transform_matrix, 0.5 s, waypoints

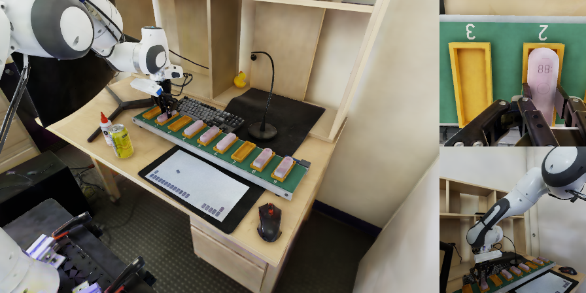R 681 247 66, -1 0 -100, 1 100 0, 30. Camera 86 -468 632, 62 45 -64, 58 -81 -1
matrix: -1.000 0.006 -0.006 0.681 0.006 1.000 0.004 0.247 0.006 0.004 -1.000 0.066; gripper: 0.030

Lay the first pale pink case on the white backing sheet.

matrix: -0.992 0.130 -0.008 0.666 0.130 0.992 0.003 0.237 0.008 0.002 -1.000 0.108; gripper: 0.000
